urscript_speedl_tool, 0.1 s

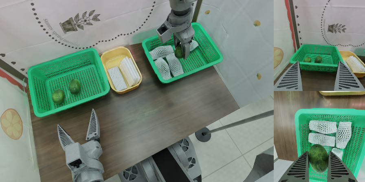R 208 670 452, 24 97 -4, -42 14 90, 64. L -217 611 119, -39 37 84, 90 -3 43, 119. Camera 827, 0 93 35, 100 0 0

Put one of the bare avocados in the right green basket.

speedl(in_tool([-0.123, -0.020, 0.059, 0.08, -0.14, -0.13]), a=5) # right
rq_move(130) # right
speedl(in_tool([0.000, 0.000, 0.000, 0.00, 0.00, 0.00]), a=5) # left
rq_move(2) # left
